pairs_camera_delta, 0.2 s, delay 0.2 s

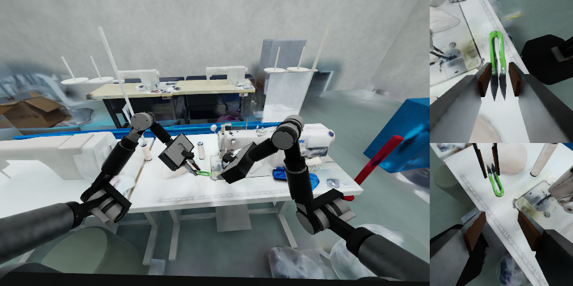R 32 119 588, -48 44 76, 55 -52 65, 45. L -82 124 649, 59 74 32, -33 59 -74, 24. Base. Head 0 37. Camera 604, -2 -79 -61

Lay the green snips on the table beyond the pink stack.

R: position x=+33 y=+2 z=+12 rotation rx=+3.1 ry=+13.3 rz=+13.6 grip=+1 | L: position x=-75 y=-33 z=+53 rotation rx=-1.9 ry=-11.0 rz=-13.8 grip=-16 | base forward=+0 left=+0 turn_left=+0.2
